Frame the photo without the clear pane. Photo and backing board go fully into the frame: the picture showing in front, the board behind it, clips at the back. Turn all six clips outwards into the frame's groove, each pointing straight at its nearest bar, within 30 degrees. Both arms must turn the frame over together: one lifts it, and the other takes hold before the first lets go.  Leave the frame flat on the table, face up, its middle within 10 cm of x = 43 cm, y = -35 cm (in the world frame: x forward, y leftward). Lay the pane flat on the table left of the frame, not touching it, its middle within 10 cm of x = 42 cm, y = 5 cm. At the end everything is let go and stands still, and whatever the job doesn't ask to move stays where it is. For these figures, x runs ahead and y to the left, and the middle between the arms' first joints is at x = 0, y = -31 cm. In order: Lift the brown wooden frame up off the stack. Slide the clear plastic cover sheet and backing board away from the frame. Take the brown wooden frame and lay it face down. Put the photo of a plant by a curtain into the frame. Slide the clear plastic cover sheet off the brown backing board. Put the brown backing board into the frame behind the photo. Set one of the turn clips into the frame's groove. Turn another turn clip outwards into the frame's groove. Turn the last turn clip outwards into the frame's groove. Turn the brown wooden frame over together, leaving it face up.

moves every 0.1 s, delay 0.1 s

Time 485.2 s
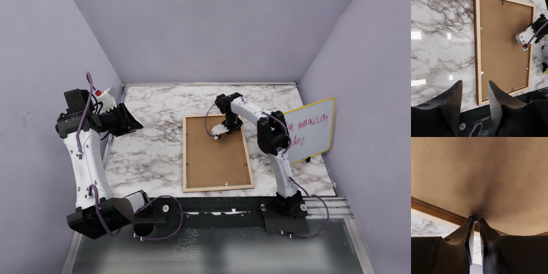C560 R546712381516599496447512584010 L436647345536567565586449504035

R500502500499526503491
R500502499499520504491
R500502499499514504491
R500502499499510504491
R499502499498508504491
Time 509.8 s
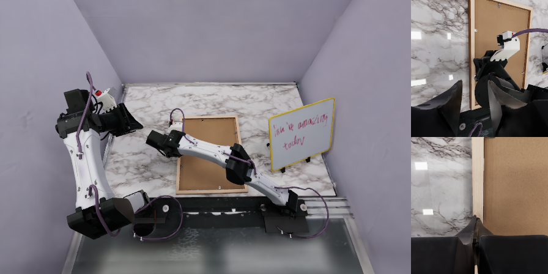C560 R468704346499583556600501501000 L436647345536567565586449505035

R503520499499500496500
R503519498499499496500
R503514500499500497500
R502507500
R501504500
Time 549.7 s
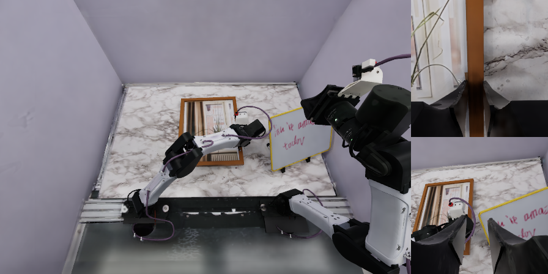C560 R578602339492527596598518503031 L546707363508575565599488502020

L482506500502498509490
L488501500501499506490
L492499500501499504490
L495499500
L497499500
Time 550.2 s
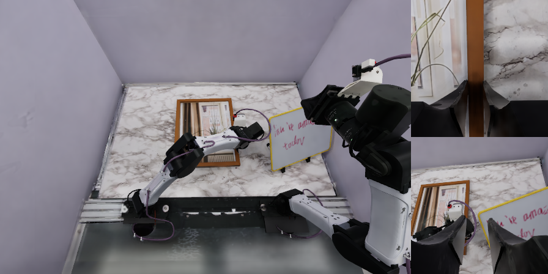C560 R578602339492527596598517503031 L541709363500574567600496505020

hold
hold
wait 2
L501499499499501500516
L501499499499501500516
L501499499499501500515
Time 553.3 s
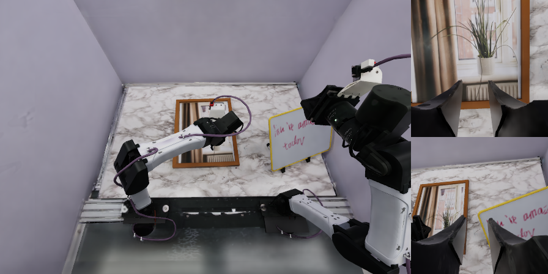C560 R578602339492527596598517503031 L509673352499570572600500502035

L462476499508498499500
L462477498508498499500
L463479498508499500500
L462479497508499500500
L461480497508499501500
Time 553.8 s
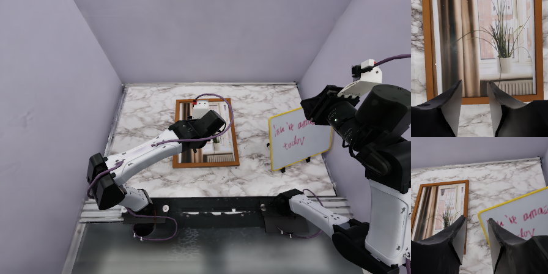C560 R578602339492527596598517503031 L493663348500564577600499502035

L463481497507498501500
L462481496507498501500
L461482495507498502500
L460485495506499503500
L459485494505499503500
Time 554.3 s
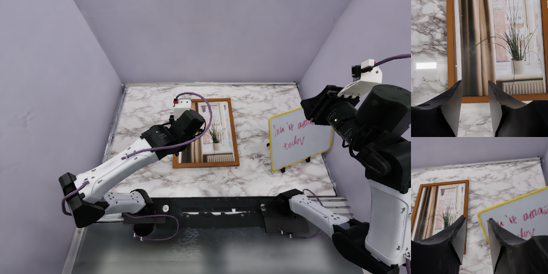C560 R578602339492527596598517503031 L480655346500558581600497502035

L459485494505499503500
L463487494504500503500
L464488492503501503500
L467489492502502503500
L470491493501502503500
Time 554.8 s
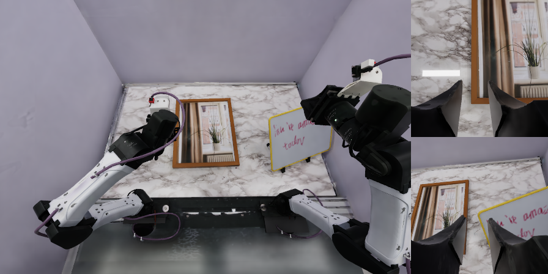C560 R578602339492527596598517503031 L462645342496551586600498506035

L481496495500503502500
L487499497500503502500
L491500498500504501500
L491499499500503501500
L492498500
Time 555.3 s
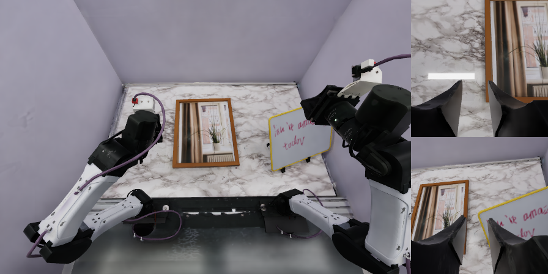C560 R578602339492527596598517503031 L452642339494548587600500506035

L495499501500503500500
L498499502500503499500
L499498503501503499500
L499497503501503498500
L499496503501503499500
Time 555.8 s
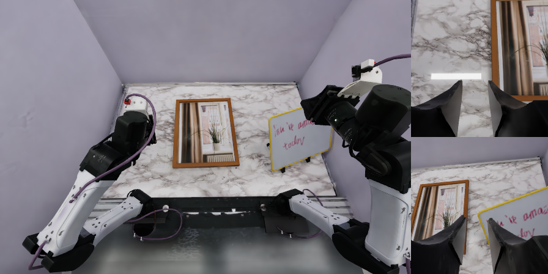C560 R578602339492527596598517503031 L448641338494548587600502506035

L500497504501503498500
L503497504501503498500
L505497505501503498500
L507498505501503498500
L507498506502502498500
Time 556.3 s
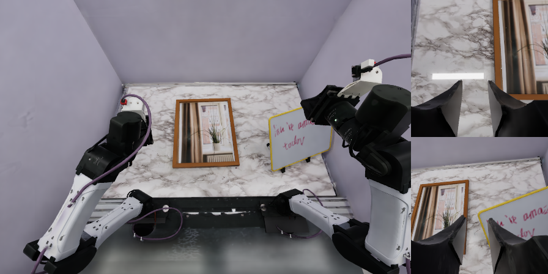C560 R578602339492527596598517503031 L446640337494549587600503505035

L507497506502502498500
L507497506502502497500
L506497506502501497500
L506497506502501498500
L504497506
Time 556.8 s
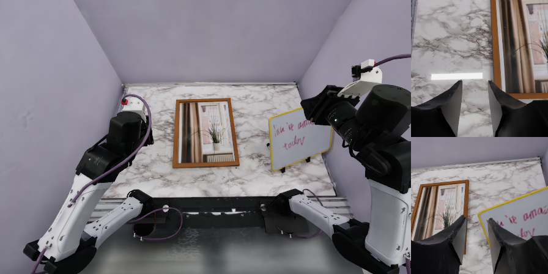C560 R578602339492527596598517503031 L447640337496549587600502504035

L503499504
L502500503
L501500501
hold
hold
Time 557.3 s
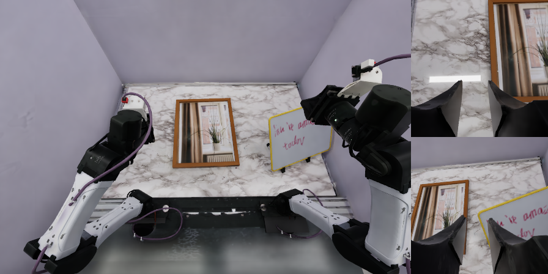C560 R578602339492527596598517503031 L448639339497547588600501503035

L499502499
L499502499
L499502499
hold
L499502499
L499502499
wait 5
L503513506496500500500
L508526513493500500500
L510530515492500499500
L514533520491500498505
L516532522492500497505
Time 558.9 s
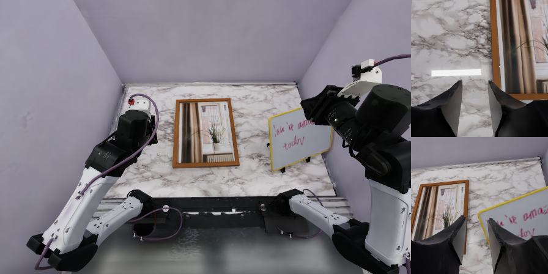C560 R578602339492527596598517503031 L449647341495554584600503503035

L515525520495500496500
L515526521495500496500
L515528523494500496500
L514525522495500496500
L515530522493500496506
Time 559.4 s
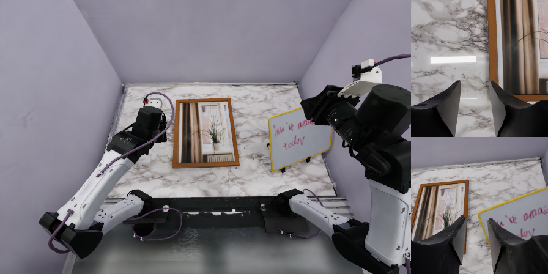C560 R578602339492527596598517503031 L454660347495564577600504503039

L516530522494500495506
L515526521495499495500
L516530522494499496500
L516531523493499496500
L514527521494500496500
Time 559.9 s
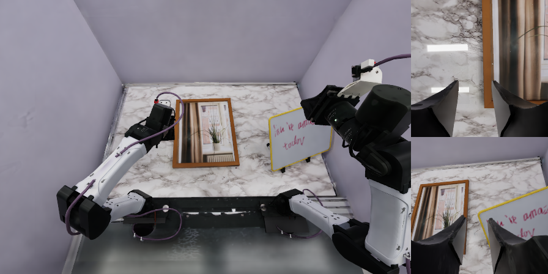C560 R578602339492527596598517503031 L458673353495573569600504503045

L514529522493500496505
L515528523494500496505
L515524522495499496500
L515525522496499496500
L514520522498499495500
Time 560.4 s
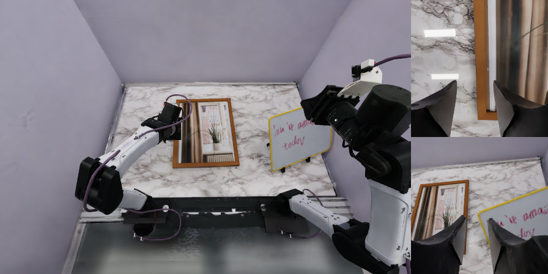C560 R578602339492527596598517503031 L462690358494582556600505503049

L513513522500499495500
L510512519502499495500
L508509516503499496500
L507507514504499496500
L505508509502499497500
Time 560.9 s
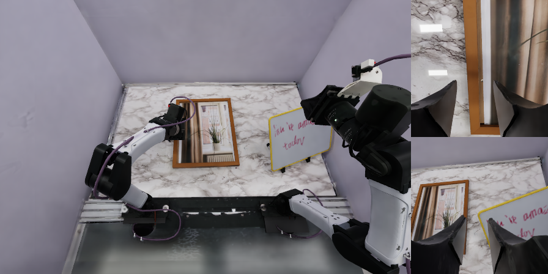C560 R578602339492527596598517503031 L465696363496583556600503503049

L502511505
L502511503
L501511503
L501512503
L501512503
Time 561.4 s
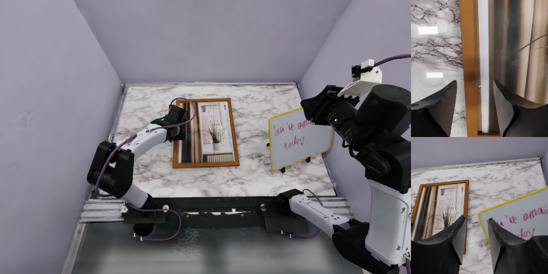C560 R578602339492527596598517503031 L465699363496583556600502504049

L501511503
L501508503
L501505503
L501503503
L501503502
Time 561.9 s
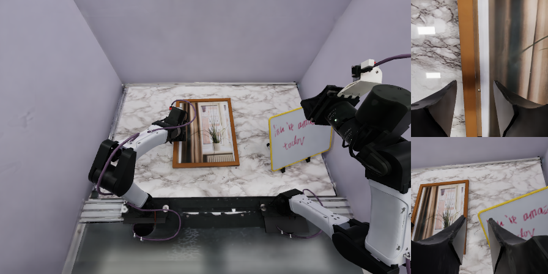C560 R578602339492527596598517503031 L465702364496582556600502504049

L501503501
L500503501
L500502500
hold
hold
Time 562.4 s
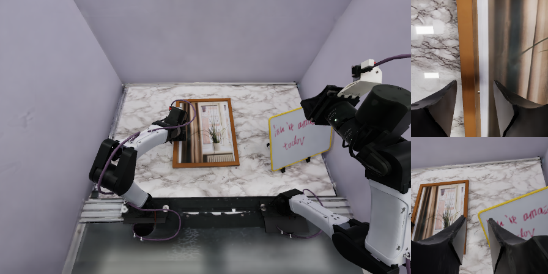C560 R578602339492527596598517503031 L465703364497583556600501504049

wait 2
L500506500
L500511500
L501515500
L501514501
L502510503
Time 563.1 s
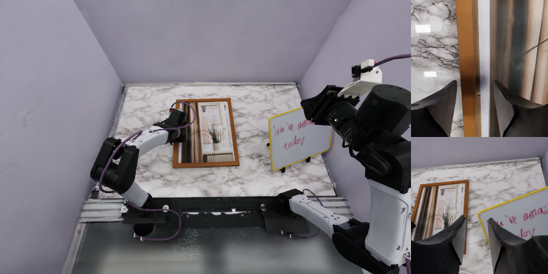C560 R578602339492527596598517503031 L465707363496584555600502504049

L502507503
L502506503
L502507502
L502507502
L502504502
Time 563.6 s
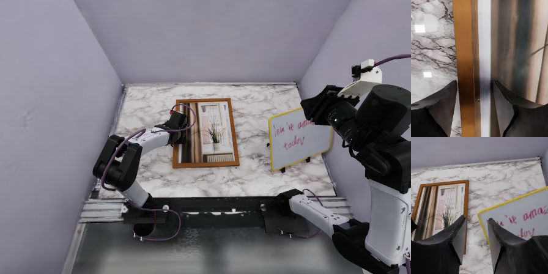C560 R578602339492527596598517503031 L465710364497583556600501504049

L502503502
L501502501
L501502501
L501502500
L501503500
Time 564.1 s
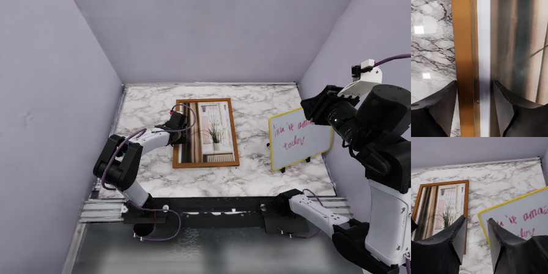C560 R578602339492527596598517503031 L466710364497583556600501504049

L501502500
L501502500
L500502499
hold
L499502499
L499502499
